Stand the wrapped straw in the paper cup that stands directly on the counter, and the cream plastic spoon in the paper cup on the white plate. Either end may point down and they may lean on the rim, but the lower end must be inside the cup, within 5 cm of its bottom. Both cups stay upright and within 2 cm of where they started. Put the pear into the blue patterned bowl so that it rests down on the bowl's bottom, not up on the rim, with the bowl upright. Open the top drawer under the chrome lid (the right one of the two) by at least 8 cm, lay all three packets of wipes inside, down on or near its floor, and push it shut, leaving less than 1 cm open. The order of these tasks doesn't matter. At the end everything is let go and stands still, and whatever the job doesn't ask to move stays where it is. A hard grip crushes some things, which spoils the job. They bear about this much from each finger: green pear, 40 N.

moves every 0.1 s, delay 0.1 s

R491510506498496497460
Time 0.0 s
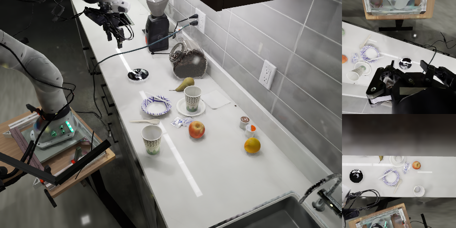C543 R433650533497600502434497575088e347566452

R481520511495493494460
R474528516493490492460
R471533517492489489464
R472533517492489488474
R473533516493489488485
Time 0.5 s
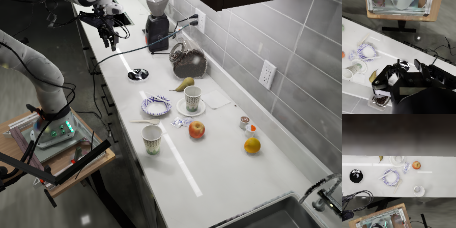C543 R424657538503600494427506568049e346566453

R474533516493489488495
R475533517493489488500
R475533517493489489500
R475533518493489489500
R475533519493489489500
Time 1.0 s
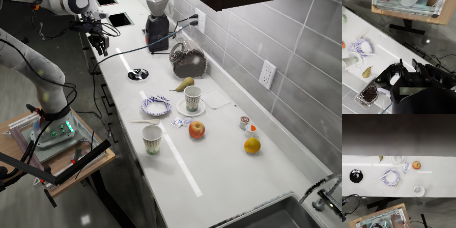C543 R412669544517597485419522554038e346566455

R475533520493489489500
R475533521493489489500
R474533521493489490500
R474534522494490491500
R474535523494491492500
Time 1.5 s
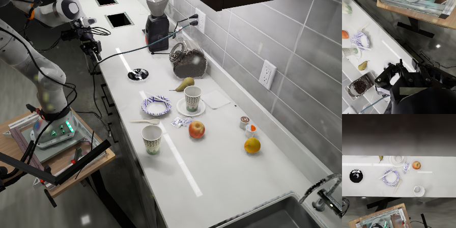C543 R401681550532592479416538538038e349564463

R473534525495491492500
R474535526494490493500
R474537527494490493500
R475539527494490493500
R477541525492490492500
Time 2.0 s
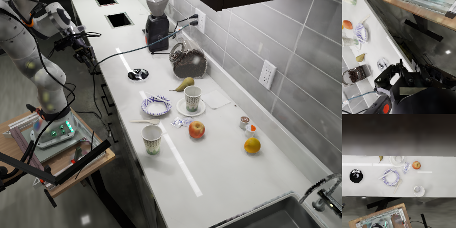C543 R390694556547585477417552522038e356563478

R479543523491490492500
R483546520490489491500
R485550519489489491500
R491552514489489491500
R496554512490490491500
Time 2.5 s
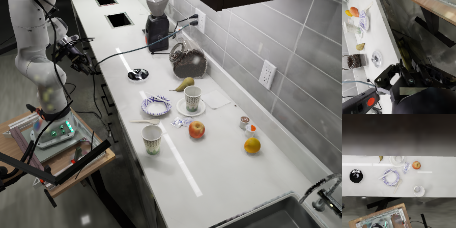C543 R384709561562575478423564501038e372568502

R503554509490490491500
R508550507492491491500
R511544506493493492500
R512535505495494492500
R511527506496495493500
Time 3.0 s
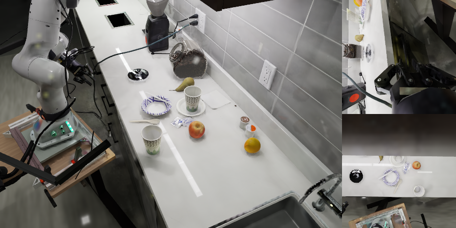C543 R384727561572567479430570483038e381582524

R510520506497496494500
R509515506498497495500
R507510506499498496500
R507508506500498496500
R507507505500498496500
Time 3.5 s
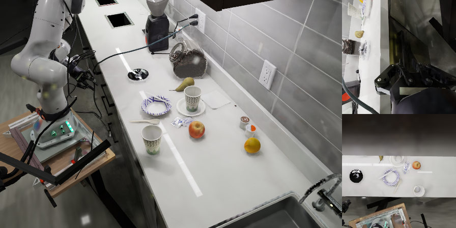C543 R387734561575563480434571476038e381590531

R508507505500498496500
R508508504500498496500
R508508504500498496500
R507505504500499496500
R505503505501499497500
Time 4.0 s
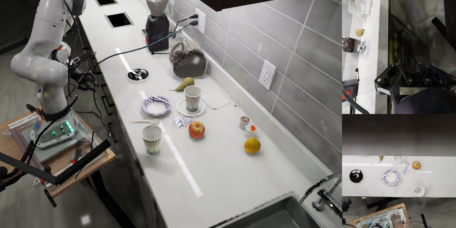C543 R388737561577561481436572473038e381593534

R504501506501500497500
R504499506501500497500
R505499505501500497500
R505499504
R504500504
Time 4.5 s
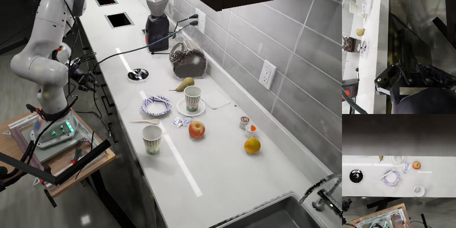C543 R388738561578559481438573473038e381594535

R502500502
hold
hold
hold
hold
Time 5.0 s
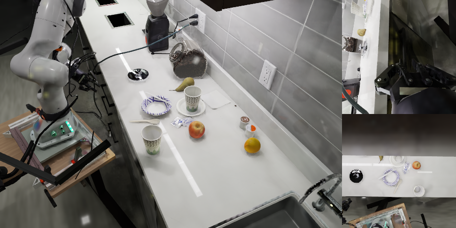C543 R389738562579558481439574473038e381595535

hold
R507504499
R514508498
R513509497
R512510496
R509511496
R508511496
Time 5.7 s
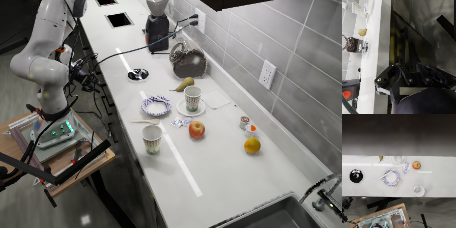C543 R394739562581556482441576473038e381596536

R507512496501500503500
R506512497501500504500
R506512496501501504500
R503509496500501504500
R502508496500501504500
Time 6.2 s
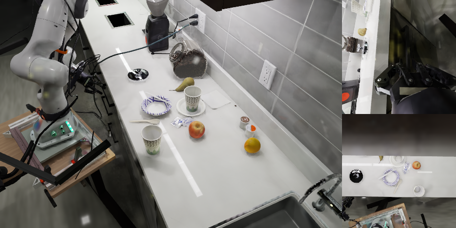C543 R397741561581556482442576472038e382597537

R502508497501501505500
R501508497501501505500
R502508497501501504500
R501507497500501504494
R500506497500501504494
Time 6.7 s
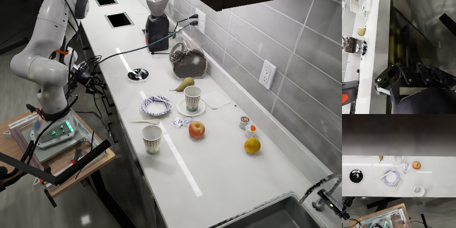C543 R399742561581556482441576473038e383598537

R499505498500501504490
R499504498500501504494
R499504498500501504470
R501502499501501504474
R501501499501501503477
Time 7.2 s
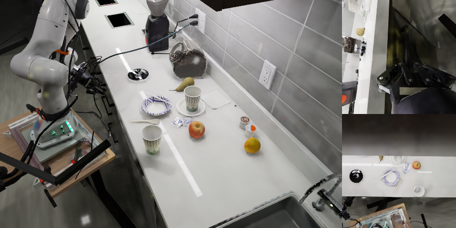C543 R398743560580557482441576472021e383598537

R503499500501501503482
R503499500501501503482
R503499500501501503482
R503499500
R503499500
R503499500
R503499500
R489499494499501506490
R475499488498501508490
R461500482497501511490
R448500476496501514490
R438500471495500516490
R435500470494500517490
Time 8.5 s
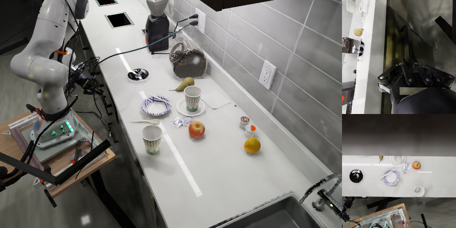C543 R392744558579559481438573472019e383598537

R435500470494500518490
R439500472494500517490
R446501475495500516490
R453501478495500514490
R460501481496500513490
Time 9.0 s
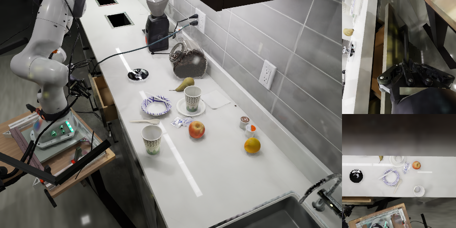C543 R375744550571567478430564469018e380596536

R465501483496500512490
R468501484496500511490
R471501485496500511490
R472501486497500510490
R473501487497500510490
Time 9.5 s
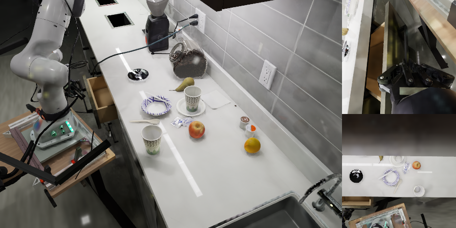C543 R368744547568570476427560467018e379595536

R474501487497500510490
R474501487497500510490
R475501488497500509490
R478501489497500509490
R480501490498500508490
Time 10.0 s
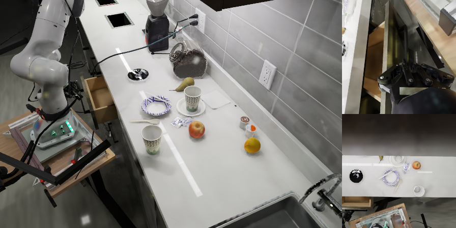C543 R365744546566571475425558466017e379595536

R482501490498500508490
R483501491498501508490
R483501491498501508490
R483501491498501508490
R483501491498501508490
R483501491498501508490
R491501495498500508514
R498501499498500508510
R496500500498500508510
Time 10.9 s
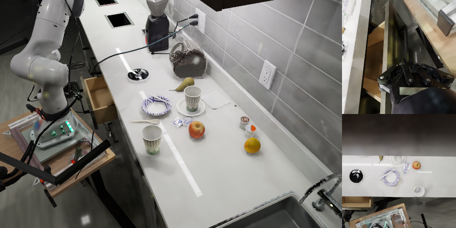C543 R364744546565572475425556466022e379595535

R497496499498501506500
R493487497495501512500
R488479495492501520500
R485468496489501526500
R484459497488501528500
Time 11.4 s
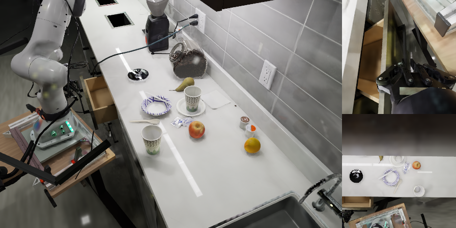C543 R362743546557577470419546464027e382592533

R486446503486501527500
R489438509485500526500
R499440513488503520500
R510444515491505514500
R523454514496510505500
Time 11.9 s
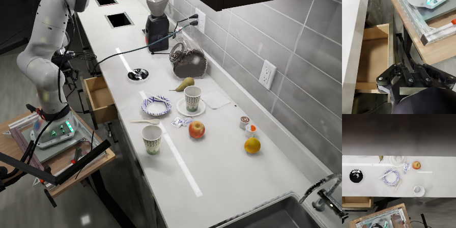C543 R358726550530583454408513463027e390582520

R530461512501514498500
R537467510504516494500
R540470509505517492500
R543472508506518490500
R544473508506519489500
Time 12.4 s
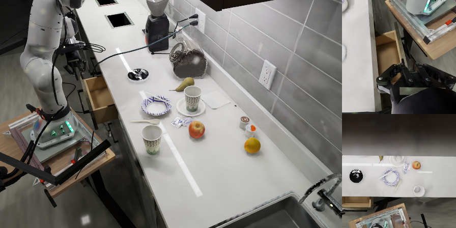C543 R370715556524584451403516480027e390576511

R544474508506520489500
R544474509507520489500
R543474509507520489500
R543474509507520490500
R543474506507521490500
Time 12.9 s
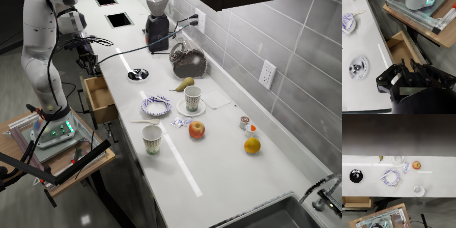C543 R387708560525584452405531505027e388572505

R543474504507522489500
R543475497507523489505
R542477491507524489505
R539479481508523492500
R536482474510522495500
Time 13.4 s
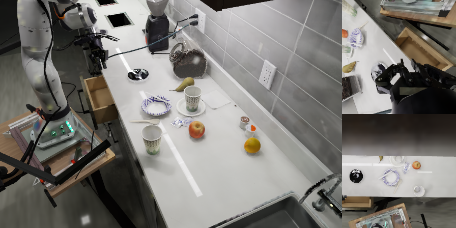C543 R404701562524585452415542532032e385569500

R531486464511520497500
R527490457512518498500
R524493452511516498500
R522494449511514498500
R521494449511513497500
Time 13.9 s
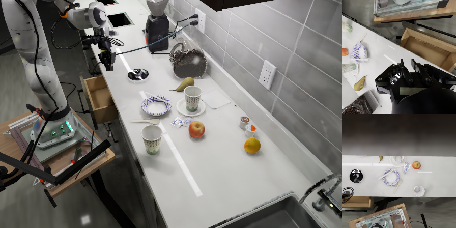C543 R416698551514589456428540557032e377565491

R521495449511513497500
R521495449511513497500
R522495449511513497500
R522496450511513498500
R522496450512513498500
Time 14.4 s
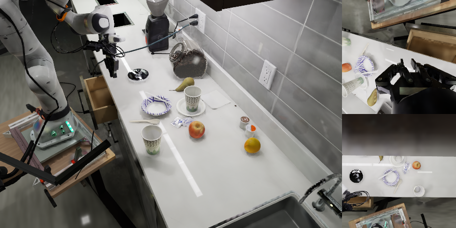C543 R424697534508592463441535573032e365562482

R522497451512513497500
R521497451512513497500
R521497452511513497500
R521497452511513497500
R521498453511513497500
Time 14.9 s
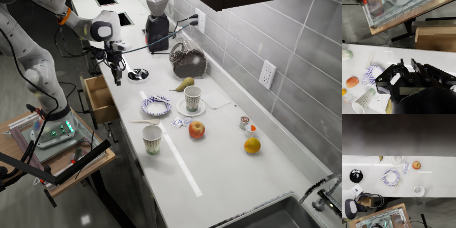C543 R432696517502596472457527586032e356562475

R521498453511513497500
R520498453511513497500
R520498454511514497500
R520498454511514497500
R521498454511514497500
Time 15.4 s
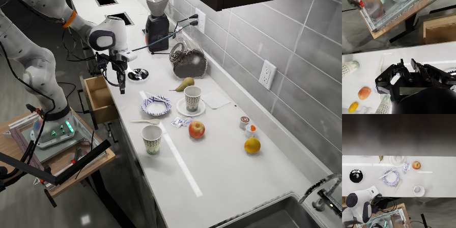C543 R440695500499598482475517595032e353562471

R521499455511513497500
R521499455510513497500
R521500456510513496500
R521500457510513497500
R521508460508510497500
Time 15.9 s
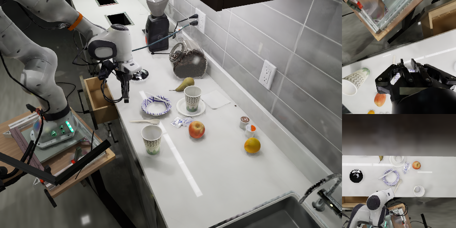C543 R448695483498600492493507599032e354562470

R521514465506507498500
R521518471505504498500
R520519477504503499500
R516514484503502499500
R513514489
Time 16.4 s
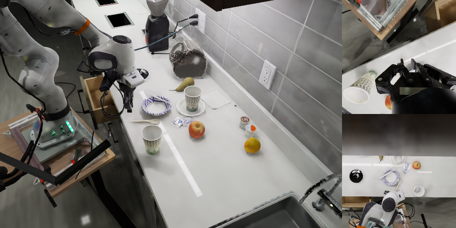C543 R453699471499600498502502600032e360561469

R511513493
R509513495
R508513495
R508512495
R508511495
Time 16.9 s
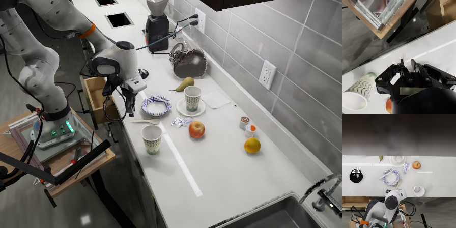C543 R455703470498600499503502600032e367561469

R508510495
R507509495
R507506495
R506504495502499498500
R506502495502499497500
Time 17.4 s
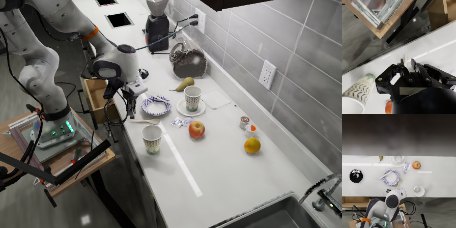C543 R455707470498600499503501600032e371561469

R506500496502500497500
R506500496
R505500496
R503500496
R501501497
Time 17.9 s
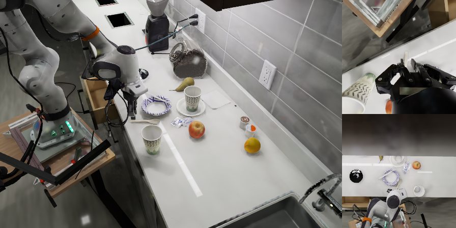C543 R457707469500600500503500600032e372561469

R500501499
hold
R499500502
R499500502
R499500502
R499500502
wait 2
